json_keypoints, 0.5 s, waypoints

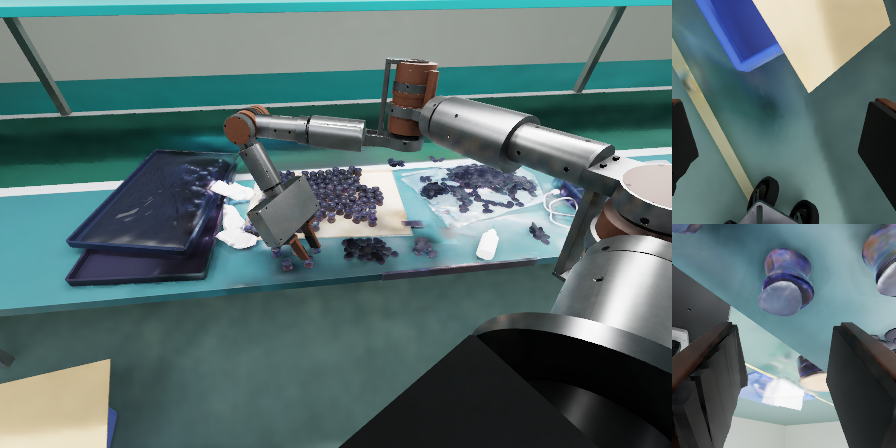R 563 -279 57, -46 -19 -87, 39 -92 -1, 33. L 563 459 -34, 24 1 -97, 64 -76 15, 72. Base. Head -35 43. Camera 138 -45 582, 59 -43 -68, -58 -81 0
{"right": {"points": [618.9, -256.0, 160.9, 552.8, -254.1, 57.3, 573.5, -303.2, 56.9]}, "left": {"points": [534.7, 456.9, 82.0, 592.6, 424.0, -27.8, 534.0, 493.4, -41.2]}, "base": [0.0, 0.0, 0.000], "head": [-0.619, 0.750]}

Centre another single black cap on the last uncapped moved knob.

{"right": {"points": [618.7, -255.9, 157.2, 553.7, -256.5, 53.5, 572.2, -300.5, 53.1]}, "left": {"points": [534.7, 456.9, 82.1, 592.6, 424.1, -27.8, 534.0, 493.5, -41.1]}, "head": [-0.616, 0.750]}
